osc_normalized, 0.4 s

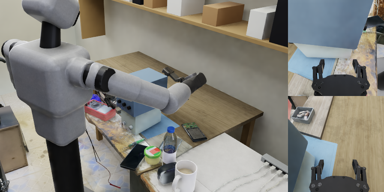R 552 -153 73, 14 74 -65, 98 -18 1, 72. L 351 -21 98, -6 -88 -47, -99 11 -8, 72. Camera -657 -843 831, 74 49 -47, 56 -83 1

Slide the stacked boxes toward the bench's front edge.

[-0.009, 0.014, -0.015, -0.008, 0.001, 0.020, -1.00, -0.007, -0.018, -0.016, 0.004, 0.000, -0.048, -1.00]
